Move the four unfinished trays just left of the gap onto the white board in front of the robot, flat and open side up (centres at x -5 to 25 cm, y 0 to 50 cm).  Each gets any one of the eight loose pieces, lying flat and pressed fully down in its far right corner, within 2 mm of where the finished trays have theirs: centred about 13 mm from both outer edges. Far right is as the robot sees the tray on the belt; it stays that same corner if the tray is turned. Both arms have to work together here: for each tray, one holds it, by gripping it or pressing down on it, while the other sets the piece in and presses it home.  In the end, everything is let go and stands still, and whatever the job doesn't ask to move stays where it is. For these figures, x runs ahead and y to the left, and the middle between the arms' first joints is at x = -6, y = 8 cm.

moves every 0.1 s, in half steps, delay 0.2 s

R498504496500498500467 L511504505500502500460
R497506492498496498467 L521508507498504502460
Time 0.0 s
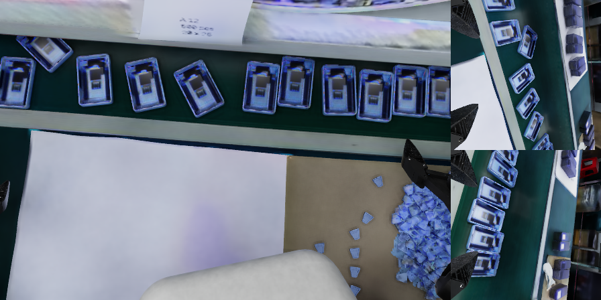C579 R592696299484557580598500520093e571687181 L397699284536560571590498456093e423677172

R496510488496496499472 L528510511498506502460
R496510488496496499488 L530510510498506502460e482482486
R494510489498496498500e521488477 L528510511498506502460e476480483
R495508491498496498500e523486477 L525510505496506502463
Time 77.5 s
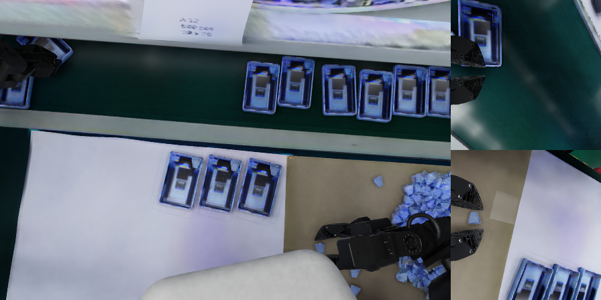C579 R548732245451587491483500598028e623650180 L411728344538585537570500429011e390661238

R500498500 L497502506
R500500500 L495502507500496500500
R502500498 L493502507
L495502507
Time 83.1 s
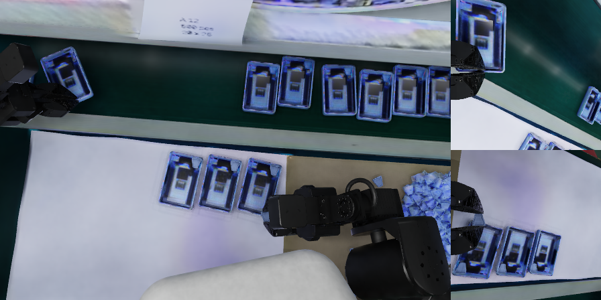C579 R519718261450587498495500600017e607674206 L427717317549585521541500409002e380653222

R472504514500502500500 L513510474500510500498
R474504515500504500500 L513510472500508500498
R472506516 L515508472500510500498
R472506516500502500500 L515508474500510500498
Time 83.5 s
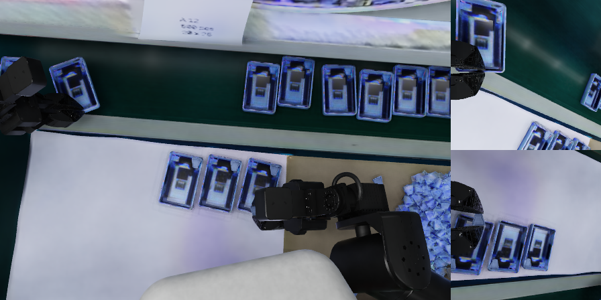C579 R514719264449586499497500600017e602677210 L429719312550585518535500406002e379653219

R472504516500504500500e480508533 L515508474500510500498
R472504516e480506533 L515510472500510500498
R472504516500502500500 L515510472500510500498
R474504515 L515508474500510500498
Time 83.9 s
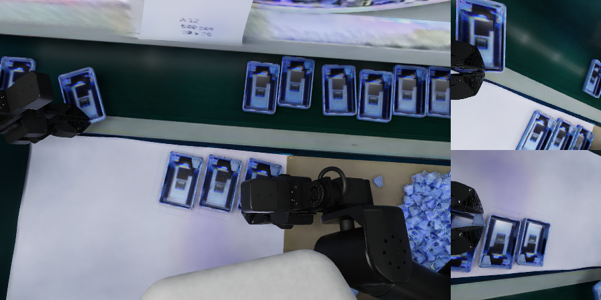C579 R509720266449586500500500600017e598680215 L432720307551585515529500404002e379652216

R474504515502504500500 L515508474500510500498
R472504516 L515508474500510500498
R470506514500504500500 L515510472500510500498
R472506518 L515508472500510500498
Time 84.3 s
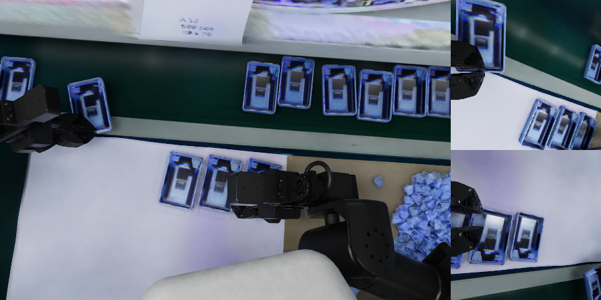C579 R504720269449586501502500600017e593681220 L435722302552585512522500403002e378652214

R472504518500504498500 L515508472500510500498
R474504517 L515508474500510500498
R472504514502502500500e467510508 L515510474500508500498
R474506515e466512504 L515510472500508500498
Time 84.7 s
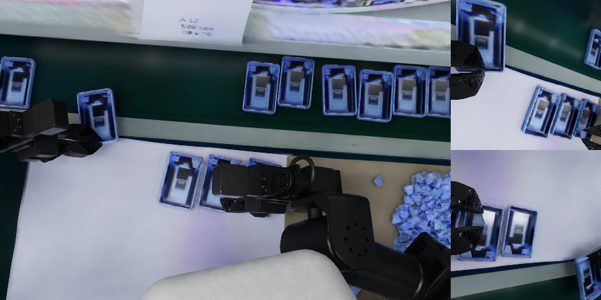C579 R499721272450586502505500600017e588683224 L438723297553585508516500401002e378651212

R471506512498504500500 L515508472500510500498
R472506514 L515508474500510500498
R472504516500502500500 L515508474500510500498
R474504515502504500500 L517510472500510500498
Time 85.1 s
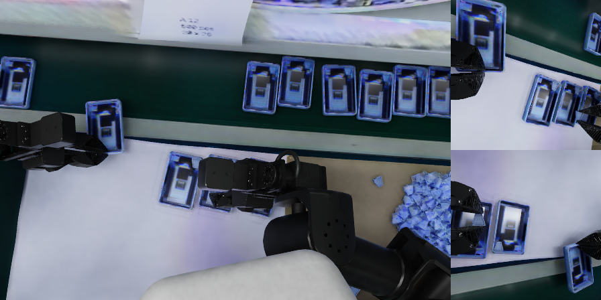C579 R493722275450586503507500600017e582684226 L441725292553585505510500400002e378651210

R474504517 L516510470500510500498
R472504514500502500500 L516510470500510500498
R472506516500504500500 L517510472500510500498
R472506516e464506503 L517510472500510500498
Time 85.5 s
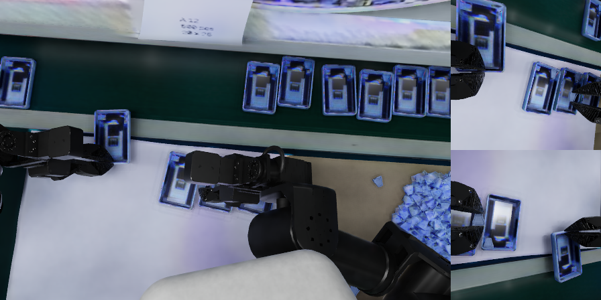C579 R488723277450586504509500600017e576685228 L444726287553585502503500400002e378650209

R474506515500504500500 L517510472498510500498
R474506514 L517510472498510500498
R474506515500504500500 L517510472500510500498e503504492
R472506518502504500500 L516510470500510500498e503504490
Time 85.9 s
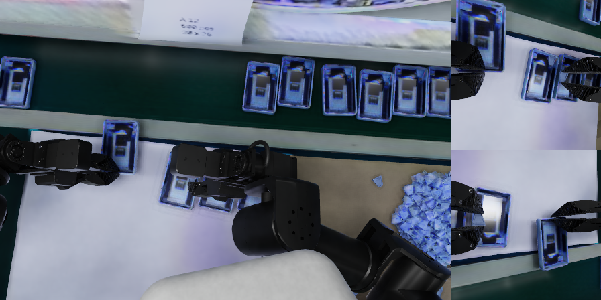C579 R483724280450586505511500599017e570686229 L446728282553585498497500400002e377650208

R474506515 L518510469498510498498
R474506515500504498500 L517508472500510498498
R474506515 L515508474500510500498
R474506515502504500500 L513508474500508500498
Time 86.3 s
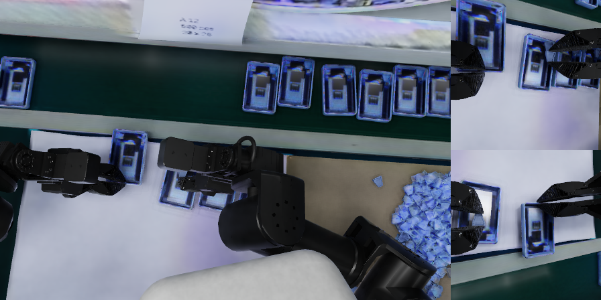C579 R478725283450586507514500599017e565686230 L449730277553585495490500401002e378650207

R477508513e469502496 L513508478500508500498
R477508511500502500500 L511508478498506500498
R481506509 L512506480500506500498
R483504510500504500500 L510504485500506500498
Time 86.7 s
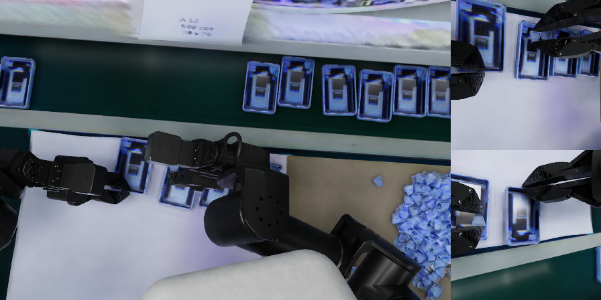C579 R473726286450586508516500599017e560686231 L451731273552585492484500401002e377649206

R483504510 L510506483500506498498
R485504510 L508504485
R489504507 L506506487500504500498
R489502507500502500500 L505504493
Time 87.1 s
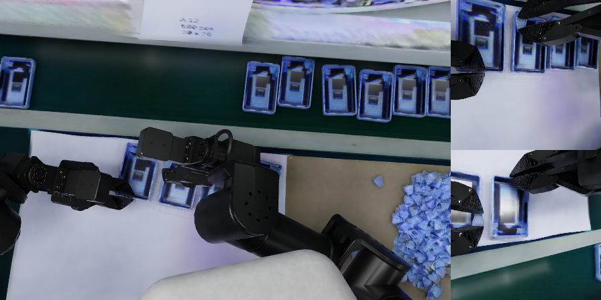C579 R470727287450586509518500598017e556686231 L453732270552585490481500402002e377649206

R489502507 L504504498
R489502507 L502504498
R491502507 L502504498
R491502505500502500500 L500506498
